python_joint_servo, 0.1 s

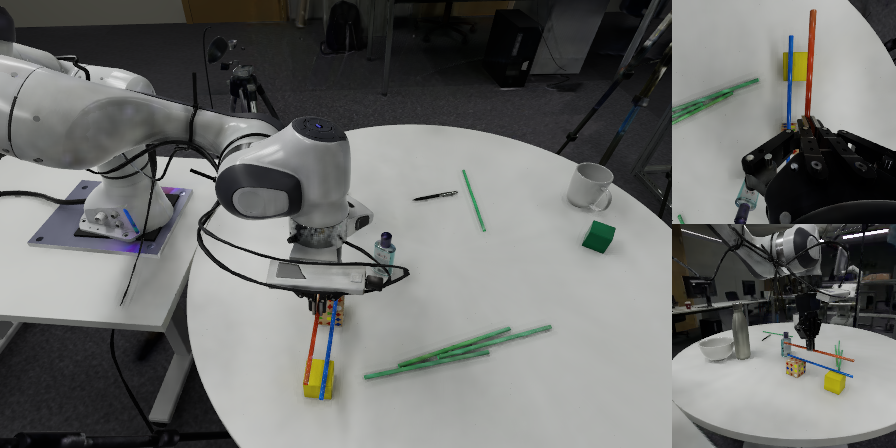R joints 80 -56 -101 -117 -68 111 -79, 487 -320 125, -1 -11 -99, -100 3 0, 7. Camera 554 -742 736, -6 72 -69, 100 8 0
arm.servo_j([1.393, -0.982, -1.766, -2.034, -1.190, 1.944, -1.374])
arm.gripper.move(0.007)

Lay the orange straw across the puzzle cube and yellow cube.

arm.servo_j([1.429, -1.009, -1.830, -2.036, -1.229, 1.988, -1.343])
arm.gripper.move(0.000)
